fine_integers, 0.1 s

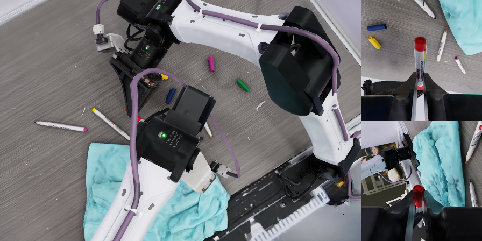R 328 10 128, -29 87 -41, 14 -38 -91, 13. L 262 -4 132, 20 -1 -98, -32 94 -7, 9. Camera 146 0 759, 16 -10 -98, -53 -85 0
32786,1016,12752,-19665,-3351,2040,1271,26213,-436,13170,-4887,28986,-577,882

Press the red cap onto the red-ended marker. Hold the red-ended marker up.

29774,736,12441,-19833,-2625,3770,0,28517,1367,13988,-5267,27905,118,0
